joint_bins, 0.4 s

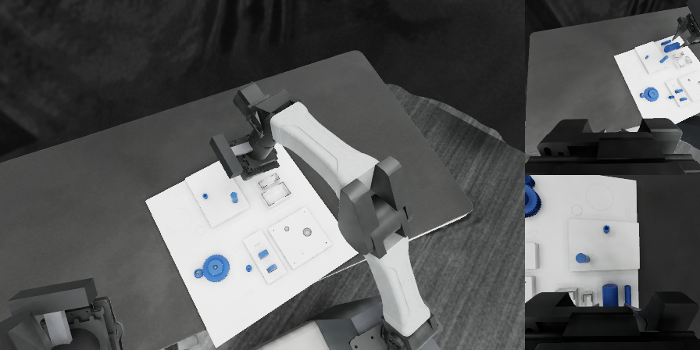R joints 10 134 119 -65 -19 -84, 483 -147 47, 10 35 -93, 99 8 13, 48. L joints 1 62 61 -56 9 13, 239 236 173, 54 -15 -83, -26 -97 0, 30. Camera 147 0 762, 38 -18 -91, -43 -90 0

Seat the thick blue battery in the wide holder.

128 128 127 129 128 128 165 128 128 128 128 128 128 109
